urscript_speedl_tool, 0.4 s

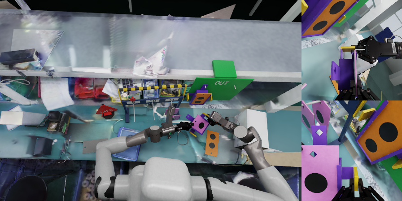R 394 994 318, -40 70 59, 56 -33 76, 8. L 282 988 261, 94 19 27, 32 -76 -56, 4. Camera 1222, 2 92 39, 100 -2 0

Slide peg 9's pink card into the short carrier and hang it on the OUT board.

speedl(in_tool([-0.001, 0.001, 0.000, 0.00, 0.00, 0.00]), a=5) # right
rq_move(255) # right
speedl(in_tool([0.001, -0.001, 0.000, 0.00, 0.01, 0.00]), a=5) # left
rq_move(181) # left
